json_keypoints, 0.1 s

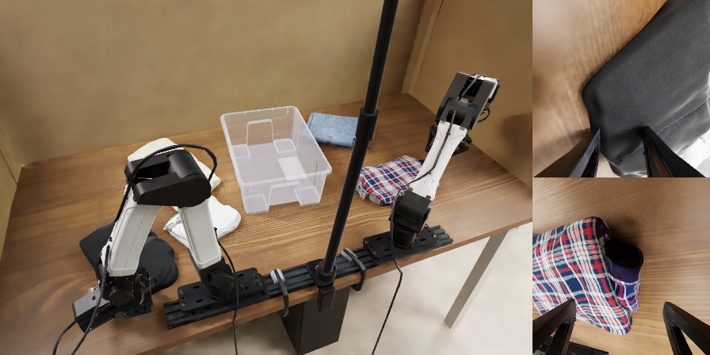R 255 -537 95, 10 37 -92, -26 -89 -38, 72. L 71 441 27, 63 -1 -77, 77 -4 63, 35. Camera -559 313 867, 72 -23 -65, -31 -95 0
{"right": {"points": [242.7, -581.6, 206.3, 266.8, -496.4, 113.1, 242.8, -578.4, 77.8]}, "left": {"points": [-4.7, 442.5, 119.5, 92.6, 440.0, 44.1, 50.0, 442.4, 9.2]}}

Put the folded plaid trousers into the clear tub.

{"right": {"points": [243.0, -581.4, 206.4, 266.9, -496.3, 113.1, 243.1, -578.1, 77.9]}, "left": {"points": [14.0, 445.1, 141.2, 87.1, 433.2, 46.3, 70.4, 433.7, 35.4]}}
